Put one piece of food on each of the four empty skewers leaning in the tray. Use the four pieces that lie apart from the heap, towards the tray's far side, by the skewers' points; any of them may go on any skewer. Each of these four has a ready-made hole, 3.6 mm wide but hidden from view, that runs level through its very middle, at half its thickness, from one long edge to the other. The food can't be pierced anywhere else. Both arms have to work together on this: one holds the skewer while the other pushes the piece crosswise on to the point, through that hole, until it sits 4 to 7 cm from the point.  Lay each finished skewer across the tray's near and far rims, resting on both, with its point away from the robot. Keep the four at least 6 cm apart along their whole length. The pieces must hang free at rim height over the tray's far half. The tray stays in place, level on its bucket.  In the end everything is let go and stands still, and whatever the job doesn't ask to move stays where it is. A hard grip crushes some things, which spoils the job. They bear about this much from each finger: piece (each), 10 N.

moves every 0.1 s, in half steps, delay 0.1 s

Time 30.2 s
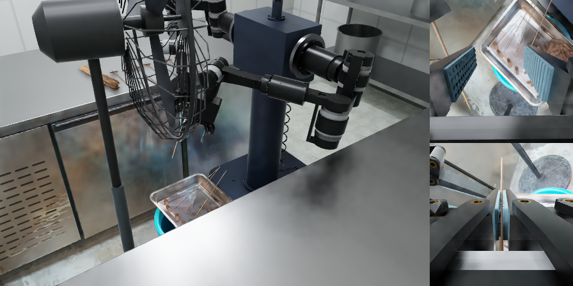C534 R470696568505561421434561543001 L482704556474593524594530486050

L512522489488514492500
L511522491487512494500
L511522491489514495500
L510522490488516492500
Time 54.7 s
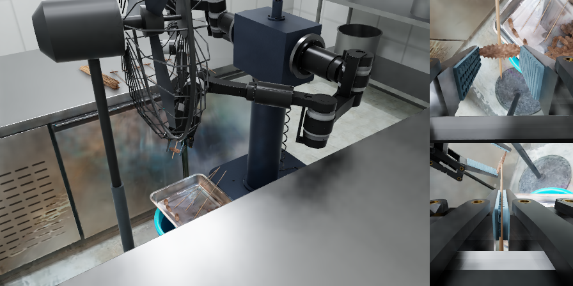C534 R470696568505561421434561543001 L463708542469593519594533491041

L502498504
L502498504
L501498503
L499498504
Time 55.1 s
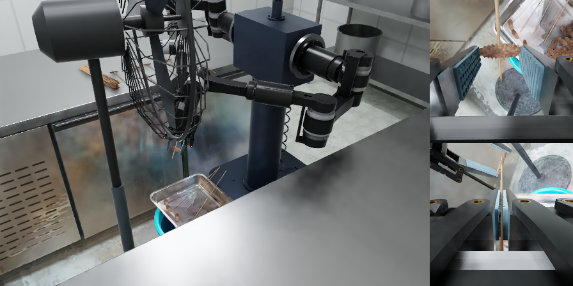C534 R470696568505561421434561543001 L463708543469593519594533491041

L501498506
L501498506
L502498504
L502498504
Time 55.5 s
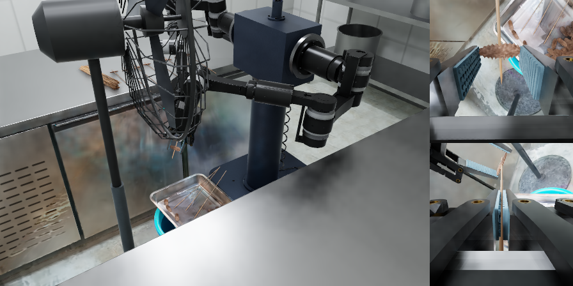C534 R470696568505561421434561543001 L463707543469593519594533491041

L499498504
L499498504
hold
hold
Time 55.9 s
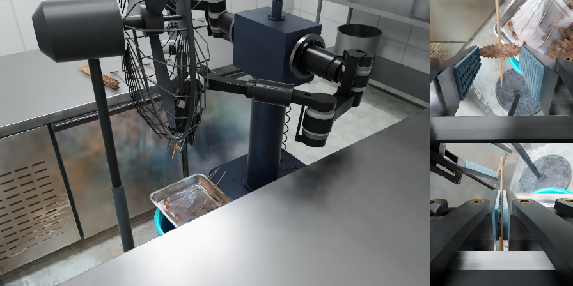C534 R470696568505561421434561543001 L463707544469593519594533491041

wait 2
L500500500500500500513
L500500500500500500513
L500500500500500500510
hold
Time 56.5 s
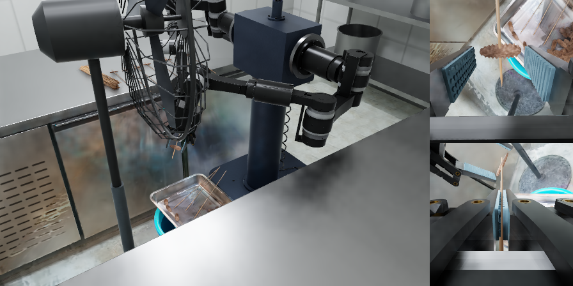C534 R470696568505561421434561543001 L463707544469593519594533491052

hold
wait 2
L503498507506502502500
L503496514512502501500
L503496514511502498500
